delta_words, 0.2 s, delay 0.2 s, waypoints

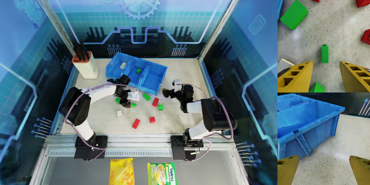R 231 762 481, -38 41 83, 92 4 40, 97. L -60 783 370, 40 92 -4, -8 -1 -100, 49. Camera 847, 0 87 50, 100 0 0

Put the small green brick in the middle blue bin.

R right 0 tipaway 0 L right 11 down 32 away 1 ccw 1 open 1
